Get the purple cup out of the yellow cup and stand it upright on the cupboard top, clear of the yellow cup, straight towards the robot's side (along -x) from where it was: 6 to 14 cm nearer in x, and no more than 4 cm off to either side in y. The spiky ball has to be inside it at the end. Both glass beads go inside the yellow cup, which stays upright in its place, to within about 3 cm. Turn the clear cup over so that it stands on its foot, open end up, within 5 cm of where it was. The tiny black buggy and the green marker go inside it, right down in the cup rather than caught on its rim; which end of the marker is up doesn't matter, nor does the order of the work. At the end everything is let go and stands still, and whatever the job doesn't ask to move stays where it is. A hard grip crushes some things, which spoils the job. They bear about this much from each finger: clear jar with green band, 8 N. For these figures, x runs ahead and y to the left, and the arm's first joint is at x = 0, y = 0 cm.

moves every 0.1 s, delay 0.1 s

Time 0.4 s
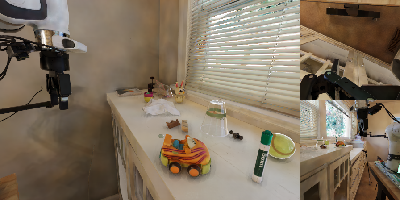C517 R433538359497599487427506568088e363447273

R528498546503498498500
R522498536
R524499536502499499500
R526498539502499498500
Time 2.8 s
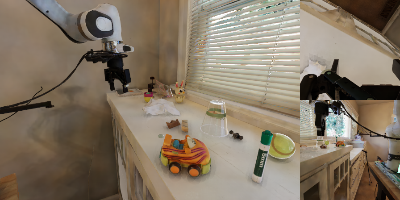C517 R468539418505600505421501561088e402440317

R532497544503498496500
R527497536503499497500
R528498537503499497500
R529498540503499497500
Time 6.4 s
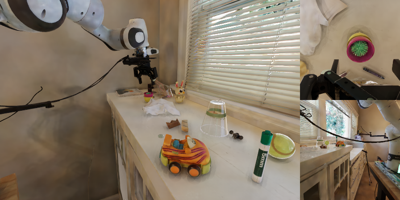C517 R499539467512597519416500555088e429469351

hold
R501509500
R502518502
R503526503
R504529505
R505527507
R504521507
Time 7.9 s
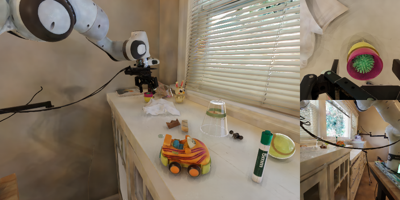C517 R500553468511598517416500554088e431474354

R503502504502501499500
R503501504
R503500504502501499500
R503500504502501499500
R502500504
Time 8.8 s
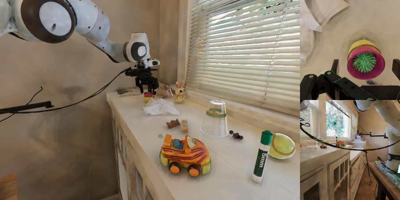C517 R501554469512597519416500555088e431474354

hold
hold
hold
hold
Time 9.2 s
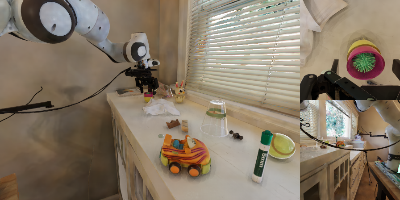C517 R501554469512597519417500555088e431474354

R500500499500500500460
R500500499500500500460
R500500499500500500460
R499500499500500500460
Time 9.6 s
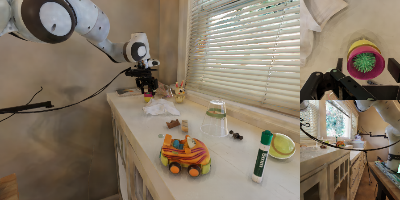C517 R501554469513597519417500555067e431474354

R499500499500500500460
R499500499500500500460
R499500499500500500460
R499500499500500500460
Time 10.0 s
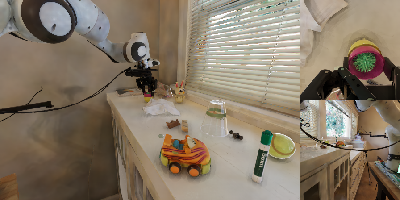C517 R501554469513597519417500555059e431474354

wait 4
R499489499
R499479499
R496468497
R494461494
R481468484
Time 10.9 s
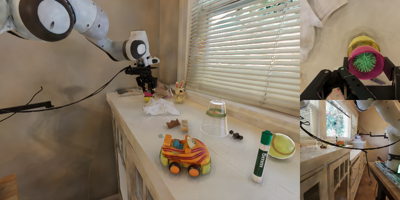C517 R501550470514597521417500555059e430473353

R470479475
R466490472498500502490
R461496468
R458499466
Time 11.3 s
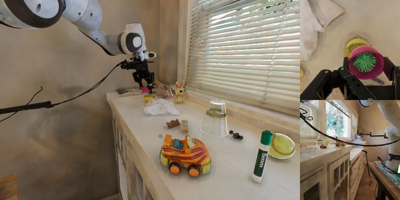C517 R496544465514597519417501555059e427465349

R462499469
R466509472
R472517477
R478519483
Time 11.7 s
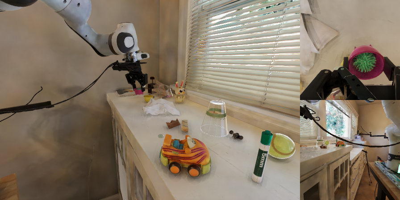C517 R486546457514597519417502555059e421457342

R485521490
R491518495
R495514499
R498511501
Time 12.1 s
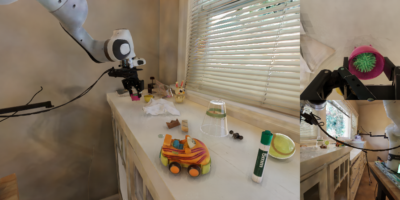C517 R482554454513597518417501555059e420455341

R500508502
R501505504
R502505504
R503506505
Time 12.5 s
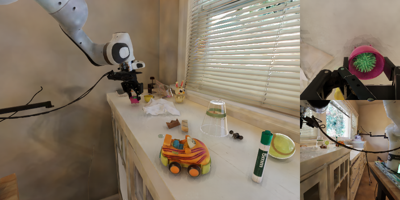C517 R482556453513597519417501555059e420455341

R503508506
R503509506
R503506506
R503503507
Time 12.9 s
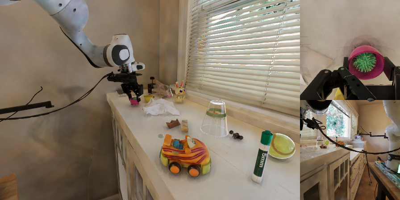C517 R482559453513597519417501555059e420456341

R504501507
R503500507
R503500507
R503500507
R503500506
R503500506
R503500505
R502500504
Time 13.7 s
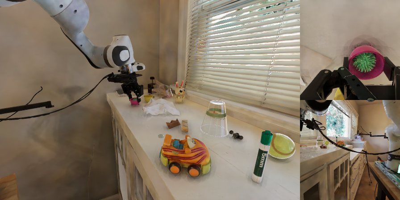C517 R482559454513597519417500555059e421456341

R501501503
hold
hold
R499501499
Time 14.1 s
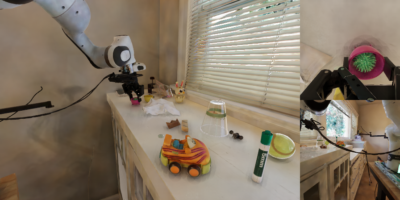C517 R483559455513597520417500556059e421457342

R499501498
R499501498
R499501498
R499501498
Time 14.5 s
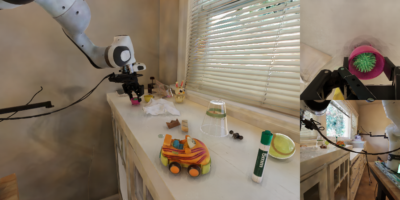C517 R483559455513597520417500556059e421457342

R499501498
R499501498
R499501498499500500514
R499501498499500500513
R499501498499500501513
R499499498499500500508
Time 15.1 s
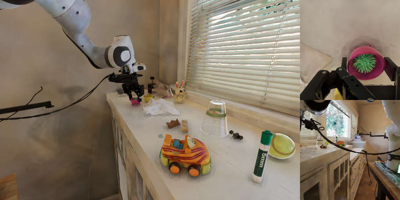C517 R482560455513597520417500555067e421457342

R501497499
R501495500
R501495500
R501495500
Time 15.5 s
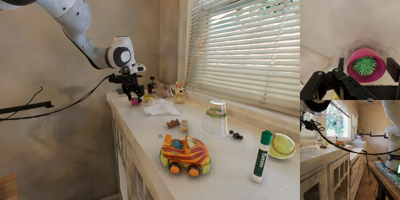C517 R482560455513597519417500555072e421457342

R500496499
R500497499
R499498498
R498484497
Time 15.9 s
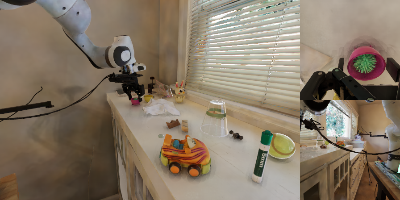C517 R483559455513597519417500555072e421457342

R498471495
R502457483499497501500
R505449471498493501500
R509460460497492502500
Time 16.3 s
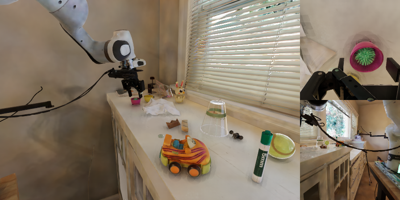C517 R484550452514598517416502554072e419454339

R510475454498491503500
R508491451498492504500
R502501462499493504500
R501505462499493504464
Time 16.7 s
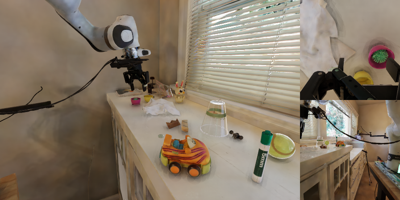C517 R489542440512598515412504548072e418450332

R501504461499493503464
R503503456499493503467
R501501464500494503476
R502500462500494503485
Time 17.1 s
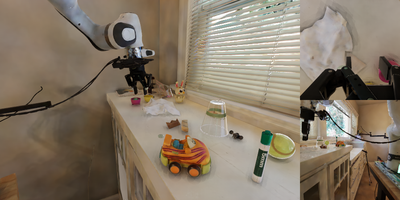C517 R492543429510599512409504542046e416447328

R503501460500494503494
R505501455500493503500
R504501463500495503500
R504501462500495503500
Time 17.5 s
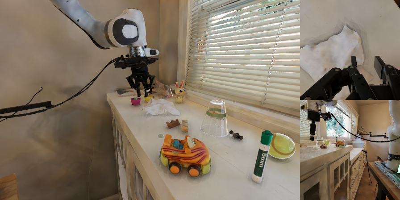C517 R496543417508599510407504536036e415445323

R505501461500494503500
R506502457500493503500
R504501466501494503500
R505501464501494503500
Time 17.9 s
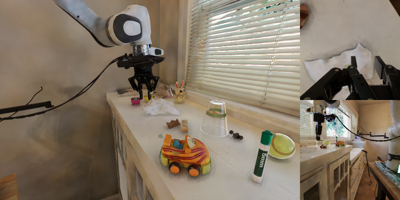C517 R499543406506600507405504530036e413444320

R505501463501494503500
R507501458500493502500
R504501467501495502500
R505501465501495502500
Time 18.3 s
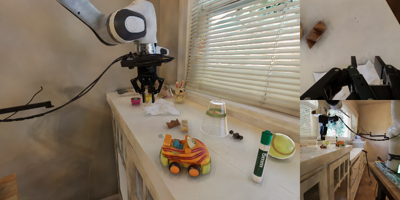C517 R504543392504600504403503523036e412442316

R505501464501494502500
R507501459501493503500
R505501467501495502500
R506501467501495502500
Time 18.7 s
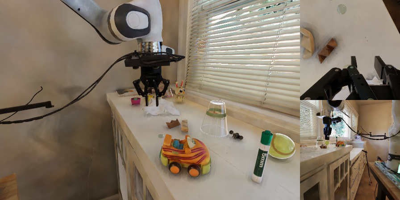C517 R507543382503600502402503518036e411442314

R505502469501494502500
R505503469501494502500
R505503471501495502500
R504503478502496501500
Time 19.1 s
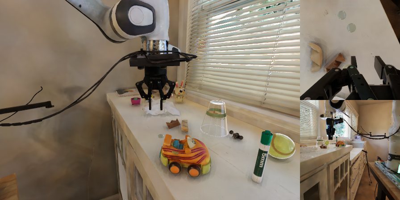C517 R509543372501600500401501513036e411441312

R502505483502496501500
R500507488502497501500
R500508490502497501500
R500507492502498500500
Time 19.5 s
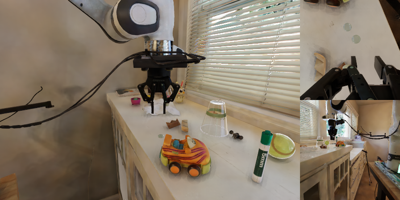C517 R511544366500600499400500509036e411441311

R501507492502498500500
R502507493
R503508492502498500500
R503507494
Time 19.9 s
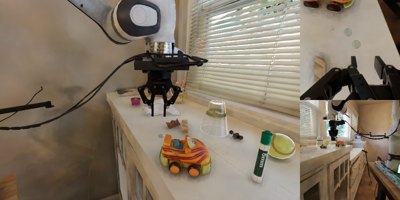C517 R511545364499600498400499508036e411441310

R503506496
R502505499
R502505501
R502504502
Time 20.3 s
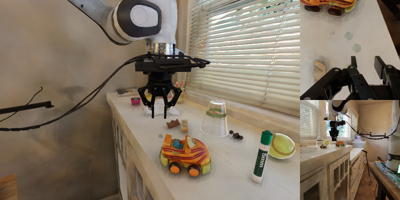C517 R511546362499600498400499507036e411441310

R503503503
R502502503
R501501502
hold
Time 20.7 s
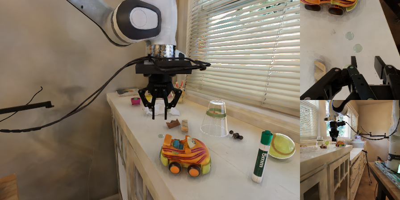C517 R512547363500600500400500507036e411441310

hold
hold
hold
R502512499
R504524497
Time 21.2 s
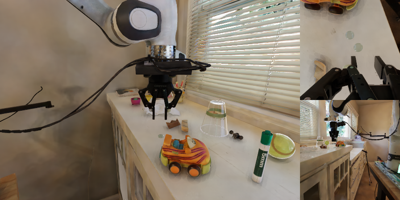C517 R512547363500600500400500507036e412441310

R504525497
R504528498
R503527499
R503523501
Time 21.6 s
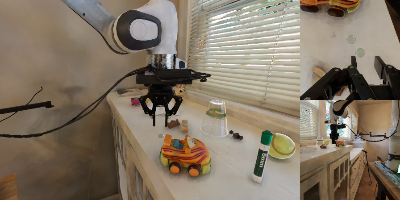C517 R512554362500600500400500507036e413442311

R502520501
R502517501
R502515501
R502513501
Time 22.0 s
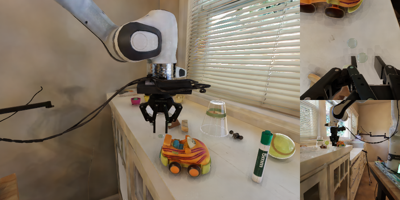C517 R512559362500600500400500507036e416443312

R502512501
R502512501
R502512501
R502510501
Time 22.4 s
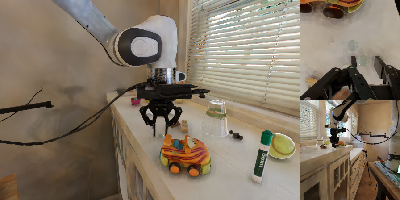C517 R512562361500600500400500507036e417443313

R502508501
R502505501
R502503501
R502503501
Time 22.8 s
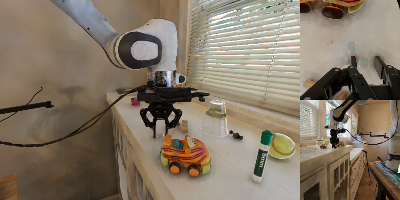C517 R513564362500600500400500507036e418444313

R502503501
R502503501
R502503501
R502503501
R502503501
R502503501
R502503501
R502502501
R501502501
R501502501
R501502501
R500502501
R500502501
R500502500
R500502500
R500502500499499500463
R500502500499499500463
R499502500499500500466
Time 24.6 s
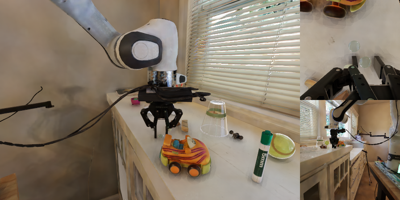C517 R513564362500600501400500507024e418444313

R498499500499499500475
R498500499499499500480
R498500499499499500480
R498500499499500500480
R498500499
R498500499
R498500499
R498500499
R498487499
R498475499
R497456504499501500490
R496439508500503500490
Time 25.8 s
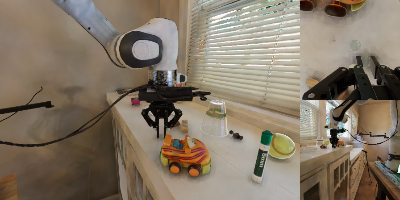C517 R513563362500600501400500506019e417444313

R493432525501506499490
R489433539502509499490
R486449548502510499490
R485465551502510500490
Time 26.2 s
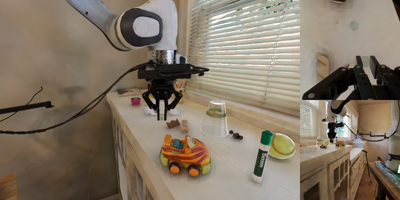C517 R514548370502600502401502511019e414442312

R487477549502509501490
R491485532501507501490
R494488532501507502490
R495490535501508502490
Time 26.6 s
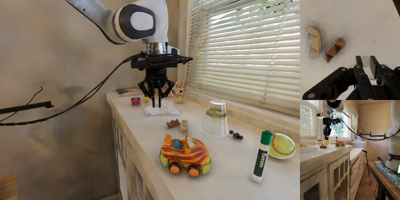C517 R510543385503600505402503518019e414443315

R494489543501508501490
R494489535501506501490
R494489537501506501490
R495489538501507501490
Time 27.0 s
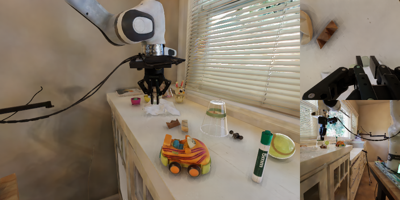C517 R509544396504600506403502523019e417445319

R495488543501508500490
R496488534501506500490
R496489535500506500490
R497489537500507500490
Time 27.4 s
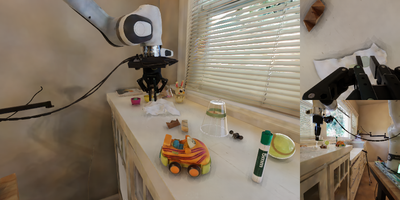C517 R507544408504600508404501528019e419447323

R497488542500508500490
R498488533500506500490
R498489534499506500490
R498488535499506499490
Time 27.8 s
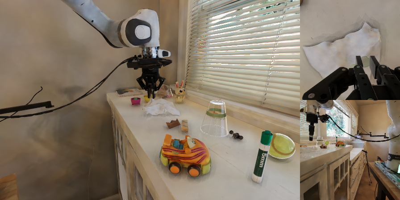C517 R505544418504599510406500533019e421449327

R498488541499507499490
R498488532499506499490
R497488534499506499490
R498488536499507499490
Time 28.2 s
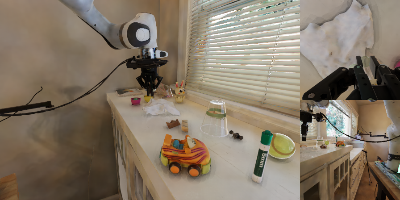C517 R504544431505599512407500538019e424453333

R497487541500507499490
R498487532499506500490
R498488534499506500490
R499488536499507499490
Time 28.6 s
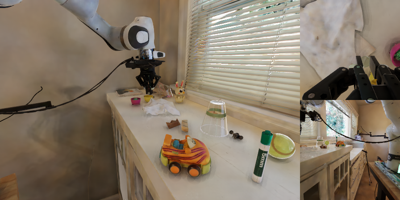C517 R502544442506599513409500543019e426458339

R499487542500508499490
R499487533499506499490
R499489534499506499490
R500489537499507499490
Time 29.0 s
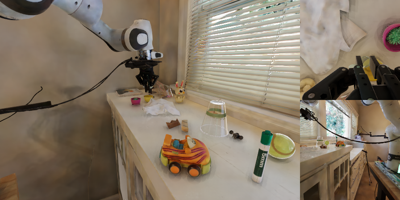C517 R501544452507599514412499547019e428463345

R500489538500507499490
R500495537500507499490
R501500531500506498490
R502502525499506498490
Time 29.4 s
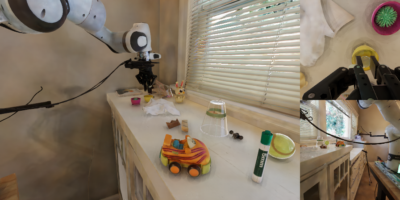C517 R499546465507598516414498551019e430471352

R504498516499505498490
R504497508498504498490
R504496502498503498490
R504496498498503499490
